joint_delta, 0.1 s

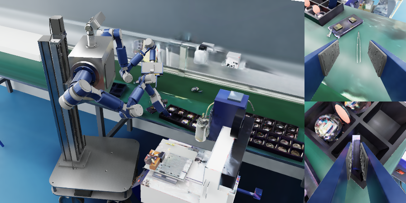R joints -46 113 24 -66 6 86 55, 417 83 79, 49 12 -86, 25 -97 1, 12. L joints -97 -89 62 -123 -65 132 68, 297 316 136, 6 -76 -64, -100 -8 0, 50. Camera 496 -1560 1296, -9 82 -56, 99 10 0

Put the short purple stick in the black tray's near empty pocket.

R500500500500499500500515 L500500500500500500500501
